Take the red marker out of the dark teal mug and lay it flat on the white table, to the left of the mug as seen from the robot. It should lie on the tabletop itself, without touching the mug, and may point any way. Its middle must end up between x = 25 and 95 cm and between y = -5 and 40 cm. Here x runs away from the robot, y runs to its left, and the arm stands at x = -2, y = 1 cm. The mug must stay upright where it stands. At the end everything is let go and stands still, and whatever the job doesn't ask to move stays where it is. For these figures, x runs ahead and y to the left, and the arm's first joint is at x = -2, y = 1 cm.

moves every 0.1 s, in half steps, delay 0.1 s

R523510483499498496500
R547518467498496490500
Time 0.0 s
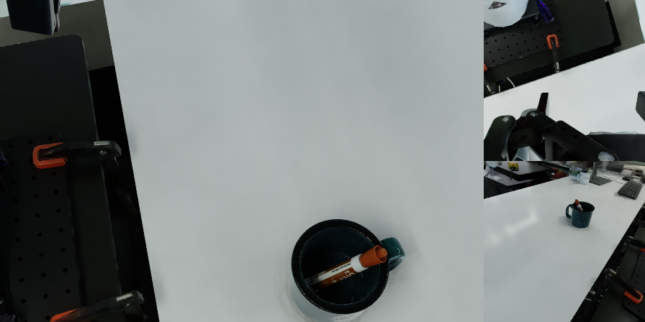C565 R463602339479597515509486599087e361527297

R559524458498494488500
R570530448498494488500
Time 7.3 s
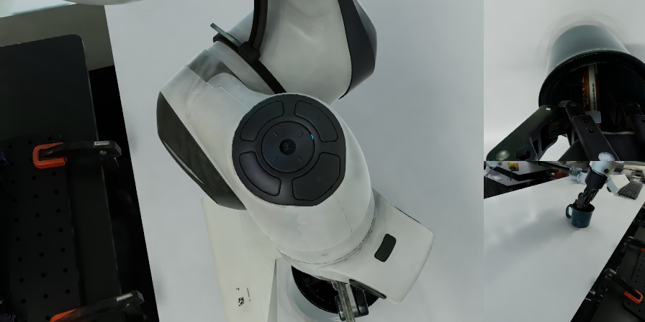C565 R528674299524597505479500598032e452521310

hold
hold
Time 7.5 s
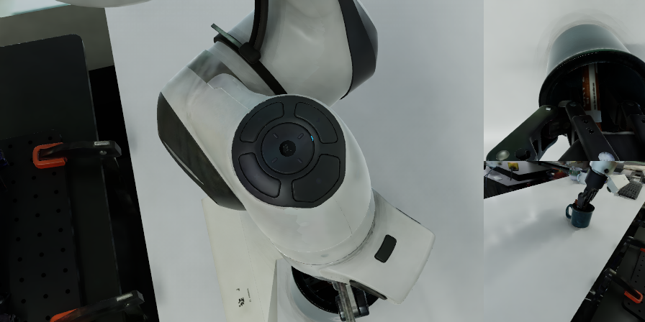C565 R528674299524597505479500598032e452521310

hold
hold
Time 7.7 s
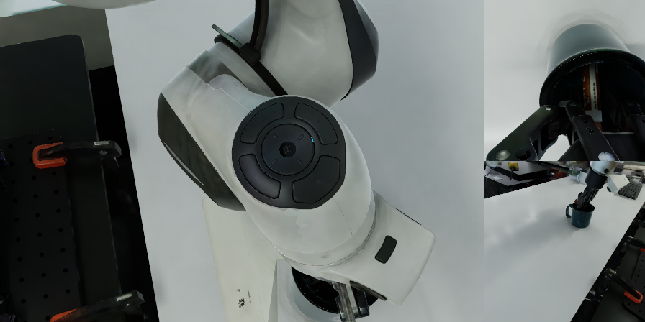C565 R528674299524597505479500598032e452521310

R500498500500500500468
R500498500500500500468
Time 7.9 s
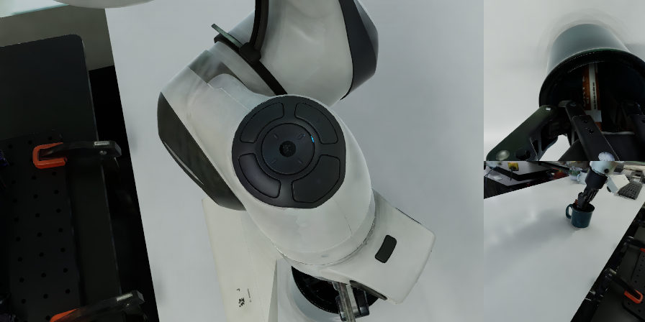C565 R528674299524597505479500598030e452521310

R500498500500500500471
R500498500500500500480
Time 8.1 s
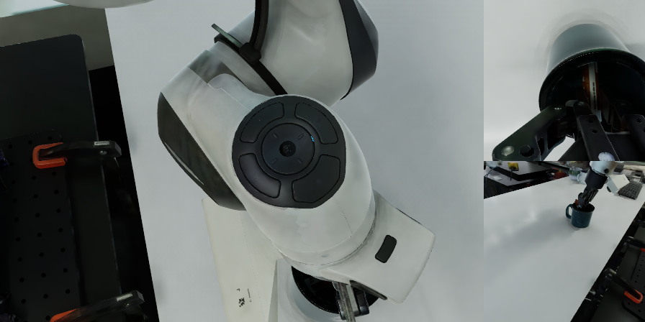C565 R528674299524597505479500598018e452521310

R500498500500500500484
R500498500500500500484
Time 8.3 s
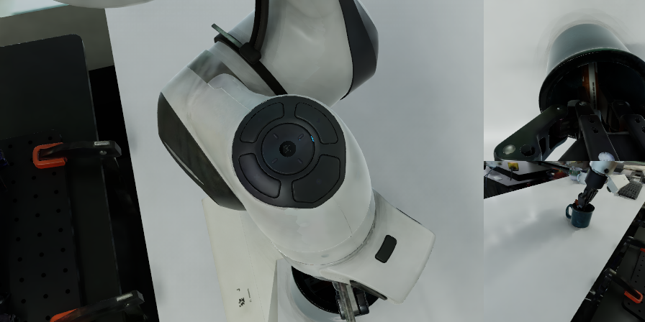C565 R528674299525597505479500598016e452521310

R500498500500500500484
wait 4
R505474502
R512450504
R519428510500500506490
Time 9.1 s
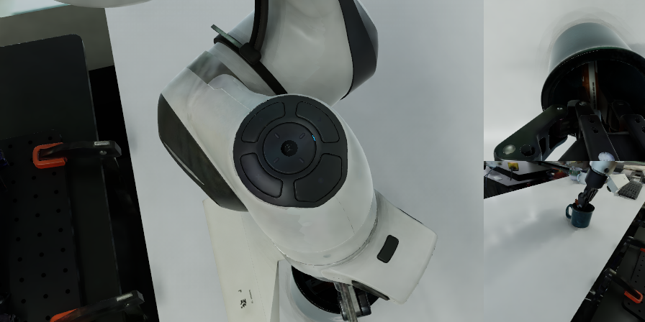C565 R529673298525597504479502598016e451521310

R508428516502502512490
R503412518502504521490
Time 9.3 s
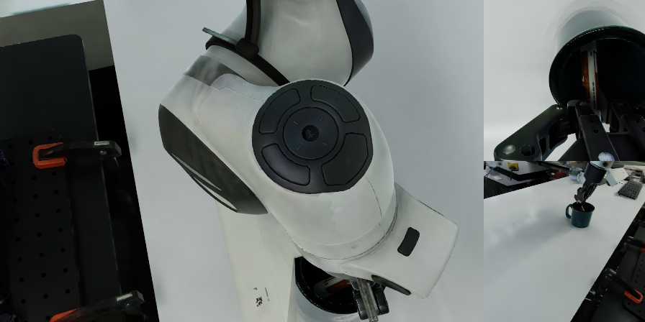C565 R532668298524597503477503597016e448519311

R500398517500504532490
R505384513496506540490
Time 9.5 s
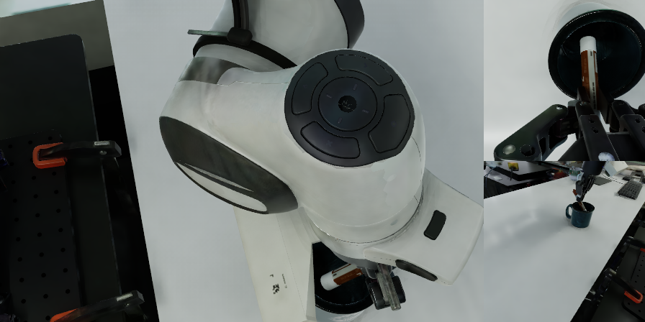C565 R533662299520598503477502597016e443517311

R503410507497506531490
R500444500496506519490
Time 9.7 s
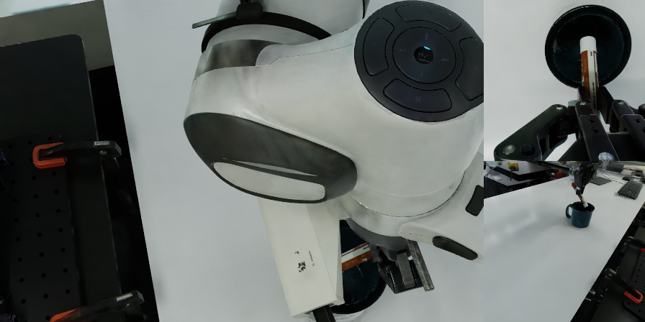C565 R534654301511599502476500597016e439515310

R492482497496506512490
R484504498497504510490
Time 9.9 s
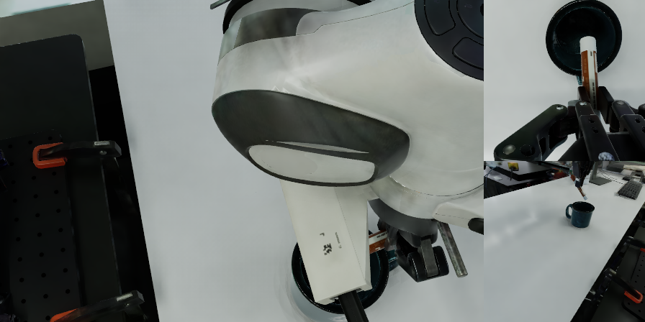C565 R536649301509600502477500597016e436514309

R484508498497504510490
R489506498497504508490
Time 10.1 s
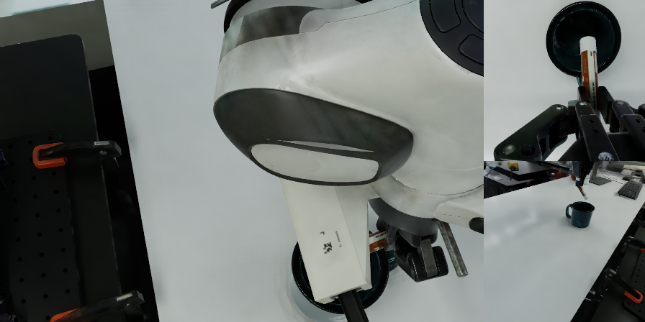C565 R535649301507600502477500597016e436514309

R492504497498504505490
R497502499
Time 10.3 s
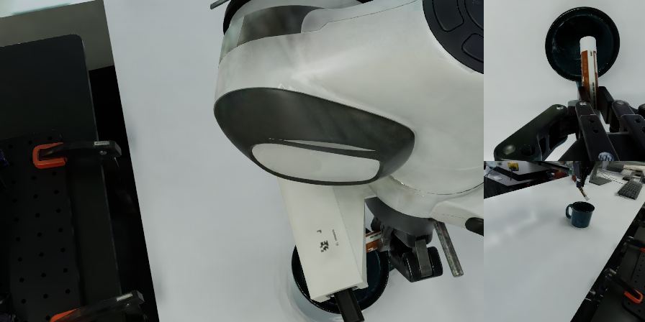C565 R534649301506600502478500598016e436514309

hold
hold
